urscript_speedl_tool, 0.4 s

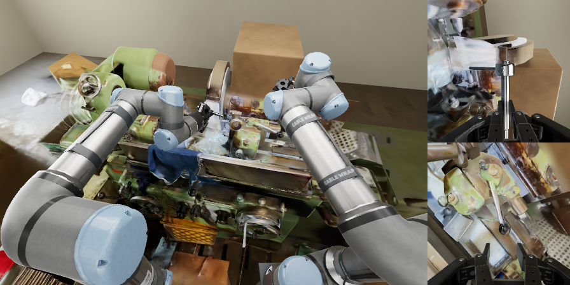R 314 566 639, 5 97 25, 77 -19 61, 46. L -13 554 685, 45 32 83, 14 -95 28, 12. Camera 1114, 0 74 68, 100 -1 0

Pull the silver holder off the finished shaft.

speedl(in_tool([0.000, 0.000, 0.000, 0.00, 0.00, 0.00]), a=5) # right
rq_move(122) # right
speedl(in_tool([-0.170, 0.010, -0.119, -0.09, -0.49, 0.17]), a=5) # left
rq_move(255) # left
